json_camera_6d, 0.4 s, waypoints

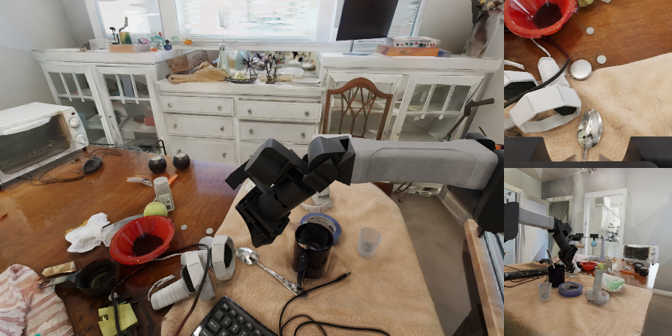R 18 160 539, -53 55 64, 49 -42 77, 26. Camera 489, 0 -86 -51
{"arm": {"position": [0.018, 0.160, 0.539], "rotation": [-0.694, -0.719, 0.045, 0.486, -0.421, 0.766], "gripper": 0.026}}

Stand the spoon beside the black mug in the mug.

{"arm": {"position": [0.025, 0.186, 0.549], "rotation": [-0.725, -0.683, 0.093, 0.510, -0.441, 0.738], "gripper": 0.025}}
